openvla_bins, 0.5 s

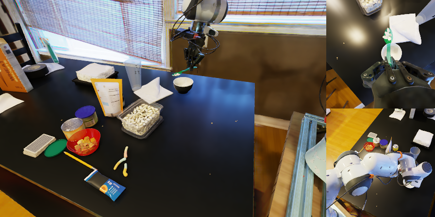R 140 -213 891, -17 86 47, -53 -49 69, 17. Camera 515, -5 -81 -59

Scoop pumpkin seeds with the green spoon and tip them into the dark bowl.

160 110 154 137 149 126 1
